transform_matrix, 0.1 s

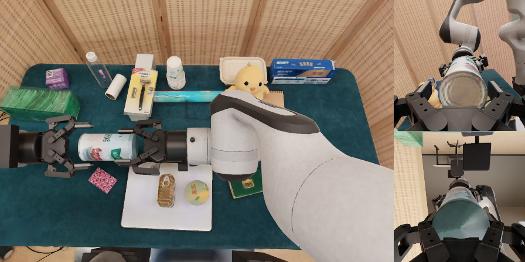R 324 179 305, -8 100 0, -100 -8 -1, 63. L 323 258 305, 11 -99 -1, -96 -11 -26, 85. Camera 157 -3 856, 37 1 -93, 6 -100 1
right matrix: 0.006 -0.997 -0.076 0.324 0.001 -0.076 0.997 0.179 -1.000 -0.006 0.001 0.305; gripper: 0.063
left matrix: -0.259 -0.959 0.113 0.323 -0.035 -0.107 -0.994 0.258 0.965 -0.262 -0.006 0.305; gripper: 0.085

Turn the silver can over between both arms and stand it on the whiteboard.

right matrix: 0.004 -0.998 -0.069 0.321 -0.102 -0.069 0.992 0.178 -0.995 0.003 -0.102 0.295; gripper: 0.023
left matrix: -0.254 -0.964 0.078 0.317 -0.020 -0.075 -0.997 0.309 0.967 -0.255 0.000 0.305
